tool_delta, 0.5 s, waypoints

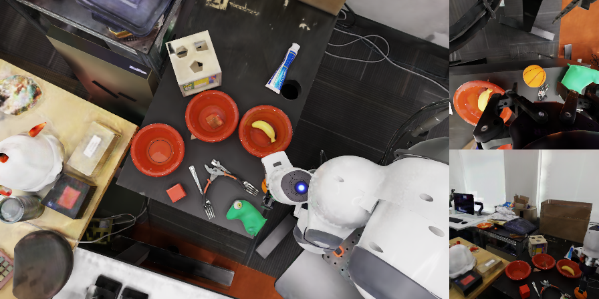R 157 1058 0, 1 100 0, -45 0 -89, 87. Camera 1144, 1 99 11, 100 -1 0

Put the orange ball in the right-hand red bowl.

R494501559500500500501
